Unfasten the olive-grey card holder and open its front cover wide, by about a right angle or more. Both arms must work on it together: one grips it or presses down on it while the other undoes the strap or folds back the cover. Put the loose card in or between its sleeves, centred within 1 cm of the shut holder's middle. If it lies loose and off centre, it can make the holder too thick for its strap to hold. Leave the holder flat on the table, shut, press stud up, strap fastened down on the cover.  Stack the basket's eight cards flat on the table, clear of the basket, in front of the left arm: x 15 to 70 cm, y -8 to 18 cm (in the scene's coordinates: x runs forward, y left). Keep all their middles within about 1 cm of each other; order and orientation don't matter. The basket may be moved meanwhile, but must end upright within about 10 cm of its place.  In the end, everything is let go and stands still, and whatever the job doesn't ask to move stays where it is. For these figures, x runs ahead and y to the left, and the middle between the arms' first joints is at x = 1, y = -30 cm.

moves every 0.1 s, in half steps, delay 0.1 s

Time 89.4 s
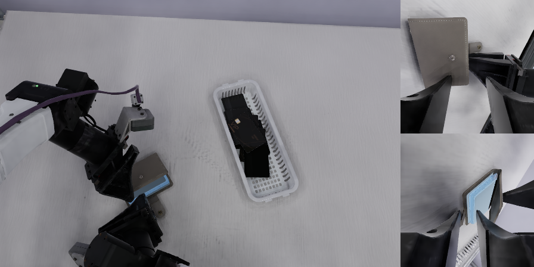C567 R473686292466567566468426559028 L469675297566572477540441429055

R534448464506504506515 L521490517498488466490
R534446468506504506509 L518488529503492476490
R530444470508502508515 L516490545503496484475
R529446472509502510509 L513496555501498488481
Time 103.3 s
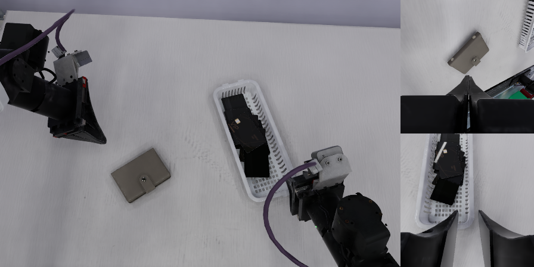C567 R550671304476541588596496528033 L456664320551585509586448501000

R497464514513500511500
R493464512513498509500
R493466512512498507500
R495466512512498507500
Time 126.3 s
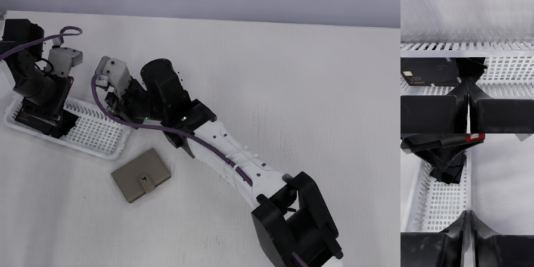C567 R452677343410535528530501595008 L425685338507598517595499468000

R502504498 L532482502506496500500
R502504500 L526478507508496500500
R502504498 L516478509508496500500
R502504498 L515478511510496499500
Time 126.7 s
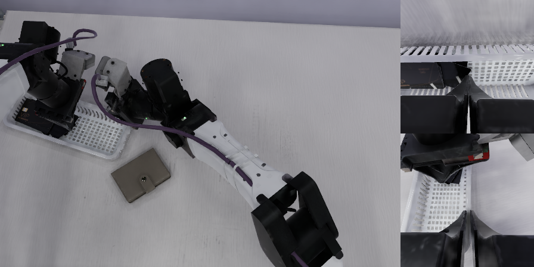C567 R452677343410535528530501595008 L431686337507599515595498468000

R502504498 L515476511510498499500
R502504500 L517478511510498499500
R502504498 L519476513510498499500
R502504498 L519476515510498499500
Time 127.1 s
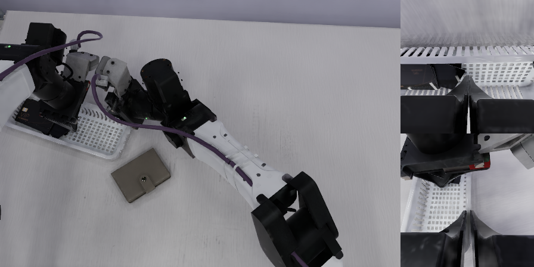C567 R452677343410535528530501595008 L433686336507599515595498469000

R502504498 L513476515510498499500
R502504500 L507476516512498499500
R502504498 L501476516512498499500
R502504498 L501476516510498499500
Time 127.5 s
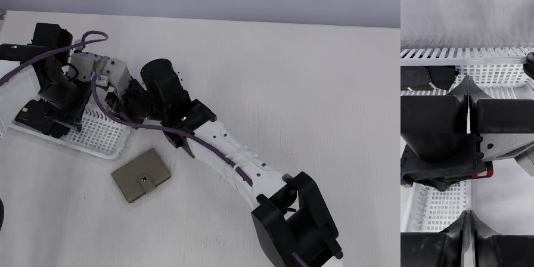C567 R452677343410535528530501595008 L435686336507599515595498469000

R502504498 L501474516510498499500
R502504498 L501472516510498499500
R502504500 L501474516510500499500
R502504498 L501476516510500499500
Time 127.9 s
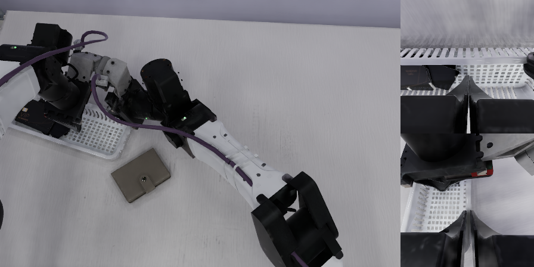C567 R452677343410535528530501595008 L435686336506599516595499470000

R502504498 L501486512508500500500
R502504498 L500494508
R502504498 L500500504
R502504498
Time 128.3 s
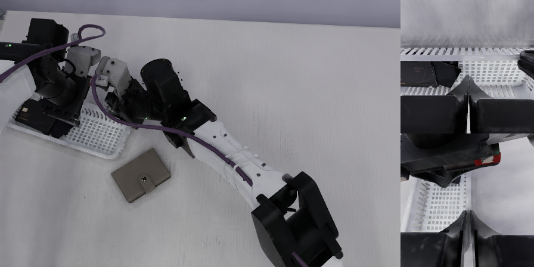C567 R452677343410535528530501595008 L435683338507598520595500470000

R502504498
R502504498
R502504498
R502504498
R502504498
R502504498 L500512500
R502504498 L500522500
R502504498 L500530498
R502504498 L500538494
R502504498 L497544488492500500500
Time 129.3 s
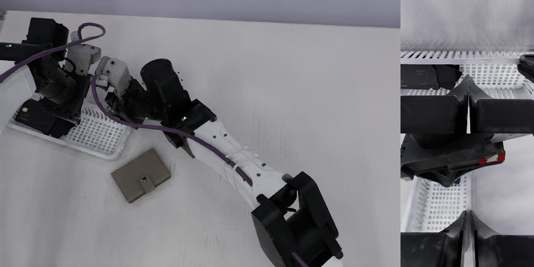C567 R452677343410535528530501595008 L435683339507597522595500470000

R502504498 L497542486492500500500
R502504498 L497542486490500501500
R502504498 L495548482488500501500
R502504498 L495546482488500501500
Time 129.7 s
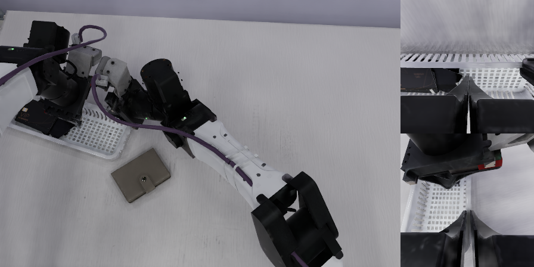C567 R452677343410535528530501595008 L435685339507597523595500470000

R502504498 L497546482488500501500
R502504498 L489546485488500501500
R502504498 L479544489488500501500
R502504498 L474544497488500501500
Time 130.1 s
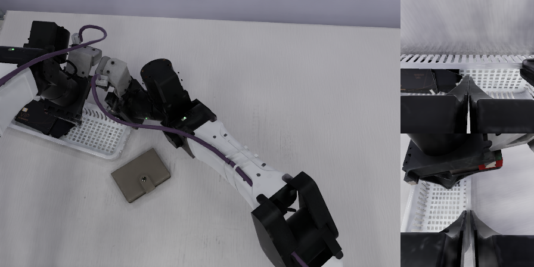C567 R452677343410535528530501595008 L435685340507597523595500470000

R502504498 L472544505488502501500
R502504498 L467542514488502501500
R502504498 L465538514488502501500
R502504498 L466536506486504501500
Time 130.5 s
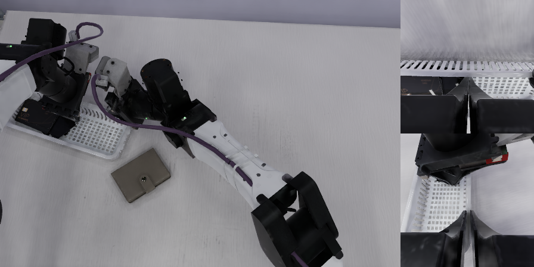C567 R452677343410535528530501595008 L433686343506597524596501471000

R502504498 L468536500484504501500
R502504498 L466536492484504501500
R502504498 L463538490486504499500
R502504498 L461538486488504499500
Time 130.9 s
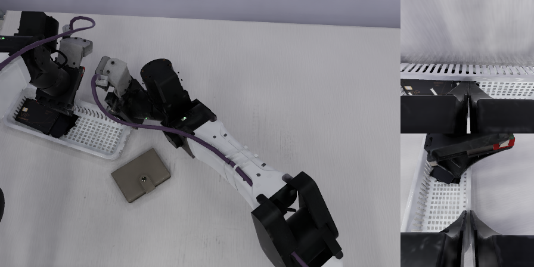C567 R452677343411535528530501595008 L429686346506597523596501471000

R502504498 L461538484488504499500
R502504498 L463538482488504499500
R502504498 L467538480488504497500
R502504498 L475538481488506497500
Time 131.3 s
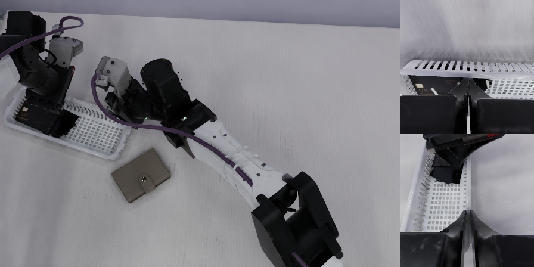C567 R452677343411535528530501595008 L424686346505597523596502471000

R502504498 L475538479488506497500
R502504498 L471538477488504499500
R502504498 L467538478488504501500
R502504498 L463538476488502501500
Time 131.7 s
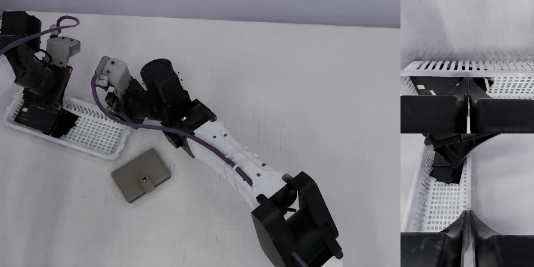C567 R452677343411535528530501595008 L423686346508597523595499470000

R502504498 L457538476486502503500
R502504498 L453538476486502503500
R502504498 L453536476488502505500
R502504498 L453536476488500507500
